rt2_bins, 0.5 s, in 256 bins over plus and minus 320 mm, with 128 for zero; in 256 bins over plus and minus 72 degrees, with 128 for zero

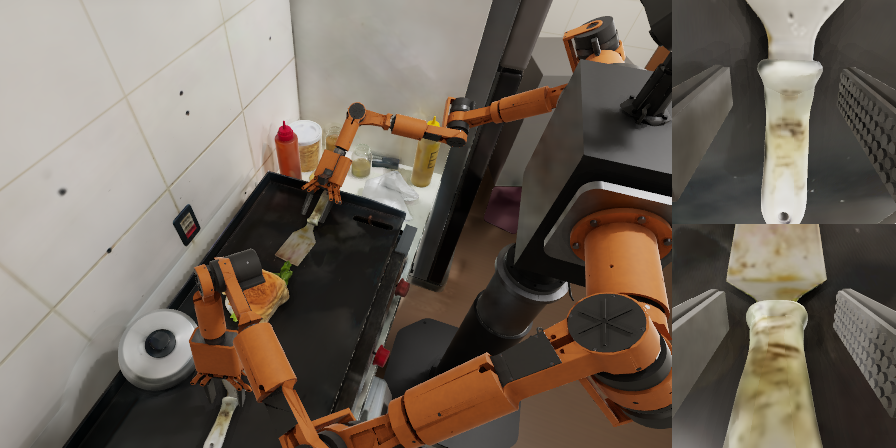R 579 -39 214, 12 78 -61, 99 -15 0, 55. L 546 489 228, -5 27 -96, -97 -25 -2, 54. Camera 253 632 1072, 23 -60 -77, -94 -35 0

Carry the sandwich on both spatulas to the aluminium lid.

0 128 131 124 128 128 128 67 128 128 123 128 128 128 67
